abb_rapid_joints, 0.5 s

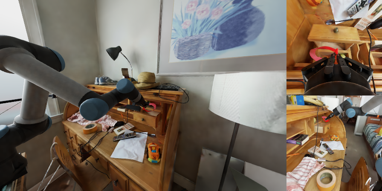R joints -240 -66 97 -150 -45 -234, 607 -436 299, 78 6 -62, -9 100 -2, 7. Camera 93 -732 509, 84 50 -21, 51 -86 0
MoveAbsJ [-240.1,-66.3,97.0,-149.6,-45.0,-233.5], vmax, fine, tool0;
g_MoveTo 6.6;

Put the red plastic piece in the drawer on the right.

MoveAbsJ [-238.7,-64.7,95.2,-150.9,-45.4,-231.6], vmax, fine, tool0;
g_MoveTo 0.0;
